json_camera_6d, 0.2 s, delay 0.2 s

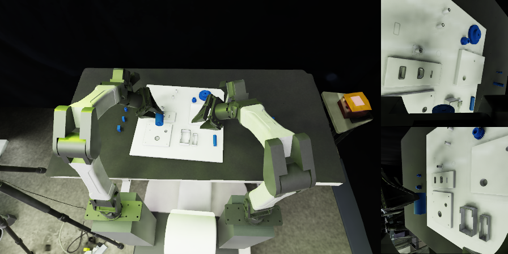R 29 -11 877, -71 5 71, 65 44 62, 48. L -133 -49 946, 64 13 76, 72 -44 -53, 30. Camera 878, -1 -52 -85
{"right": {"position": [0.029, -0.011, 0.877], "rotation": [0.278, -0.897, 0.343, 0.651, 0.439, 0.620], "gripper": 0.048}, "left": {"position": [-0.133, -0.049, 0.946], "rotation": [-0.265, -0.889, 0.374, 0.722, -0.440, -0.534], "gripper": 0.030}}

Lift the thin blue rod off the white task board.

{"right": {"position": [0.055, 0.001, 0.890], "rotation": [0.227, -0.946, 0.230, 0.822, 0.313, 0.476], "gripper": 0.048}, "left": {"position": [-0.209, -0.052, 0.953], "rotation": [-0.223, -0.934, 0.279, 0.856, -0.325, -0.402], "gripper": 0.000}}
